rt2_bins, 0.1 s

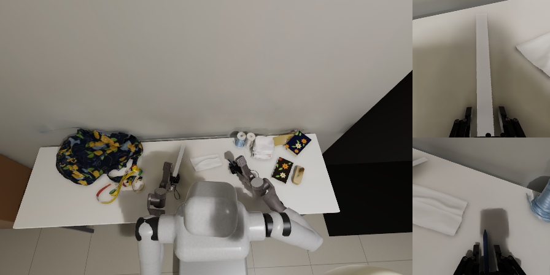R 405 -145 15, 72 45 -53, 53 -85 0, 22. L 345 213 15, 68 -18 -71, -24 -97 1, 40. Camera -98 1 1309, 47 1 -88, -3 -100 -2

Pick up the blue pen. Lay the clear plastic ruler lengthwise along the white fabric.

0 128 128 127 128 128 128 179 128 128 128 128 128 128 110
